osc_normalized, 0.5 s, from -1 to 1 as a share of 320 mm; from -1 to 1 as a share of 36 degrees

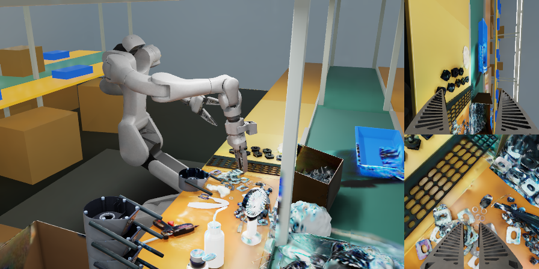R 588 -117 74, 16 13 -98, 67 -74 1, 33. L 362 263 192, 93 1 -38, 38 -1 93, 119. Camera 955 -1670 813, -32 88 -34, 94 34 0

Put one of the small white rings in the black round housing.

[-0.044, -0.413, -0.049, -0.199, 0.251, 0.079, 0.49, 0.000, 0.000, 0.000, 0.000, 0.000, 0.000, -0.98]
